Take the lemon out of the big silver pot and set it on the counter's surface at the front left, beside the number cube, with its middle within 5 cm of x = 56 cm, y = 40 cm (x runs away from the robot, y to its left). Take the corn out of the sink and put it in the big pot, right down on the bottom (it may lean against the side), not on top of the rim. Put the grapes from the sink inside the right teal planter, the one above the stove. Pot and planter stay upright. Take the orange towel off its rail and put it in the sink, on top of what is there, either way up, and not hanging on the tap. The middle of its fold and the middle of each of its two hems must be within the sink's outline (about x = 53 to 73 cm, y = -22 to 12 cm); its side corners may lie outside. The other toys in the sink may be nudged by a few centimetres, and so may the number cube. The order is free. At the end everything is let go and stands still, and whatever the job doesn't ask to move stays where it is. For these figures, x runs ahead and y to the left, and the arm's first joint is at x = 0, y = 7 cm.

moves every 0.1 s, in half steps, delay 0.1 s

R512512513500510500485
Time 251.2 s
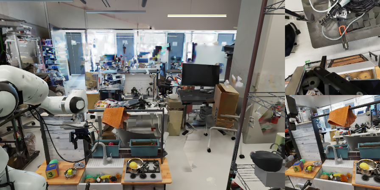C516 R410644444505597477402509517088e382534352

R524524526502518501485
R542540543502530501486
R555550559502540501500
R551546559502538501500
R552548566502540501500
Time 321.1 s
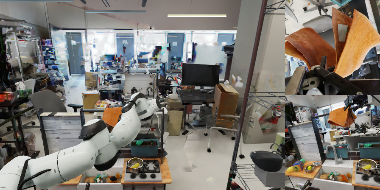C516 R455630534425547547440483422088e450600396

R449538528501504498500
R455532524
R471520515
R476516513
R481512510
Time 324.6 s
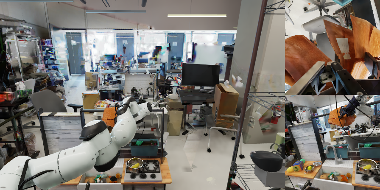C516 R443638541426547548439484423048e451601396

R502504501
R502504501
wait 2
R502486494
R502468490
R501440481
R502412473
R502386465
R501372456
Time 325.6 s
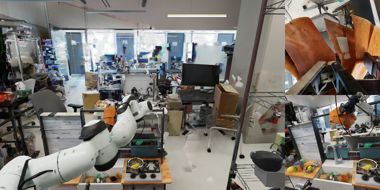C516 R443631540426546549438482423046e451598394

R501358445
R502346437501498496460
R493352427498498493468
R482360421496498494471
R469388412491500490471
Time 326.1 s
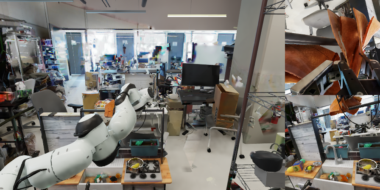C516 R445606532428548549437484424029e450587387

R463414405489500490471e478394409
R458438401486502486490
R465464421489502490490
R462484420485504488490
R458498418484506486490
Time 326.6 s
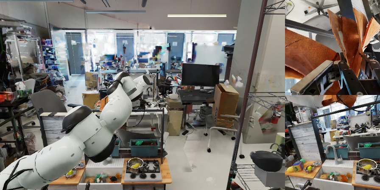C516 R441594518432557546435483426029e448574374

R452502412483508483490
R460502430488506487490
R460526440485508484490
R458548452484510481490
R452564457480512478490
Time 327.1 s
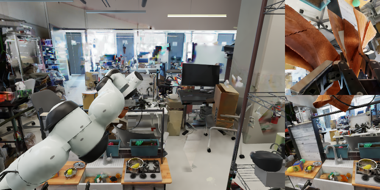C516 R434597506438567542432481430029e444565363

R454578470481510476490
R461588479482510474490
R469596491482510474490
R482570498489508479490
R489572500488508481490
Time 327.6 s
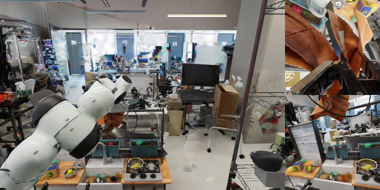C516 R425613502447577536427480435029e438559360

R492574504489510479490
R489584507485510477490
R490566509489508479490
R487568512489506479490
R487570512487508476490
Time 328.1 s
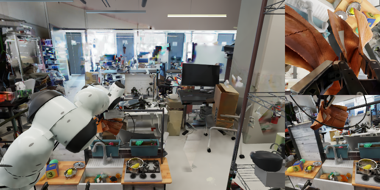C516 R421626501454583532423481439029e435555363

R487580512486508475490
R492562510489506479490
R491564512489506479490
R494566511489508477490
R491578512488508474490
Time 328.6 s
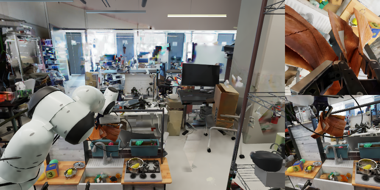C516 R416641502461589525420482443029e431553370

R495560509491506478490
R492560510489506477490
R495562509489508477490
R494572511488508474490
R497552509491506478490
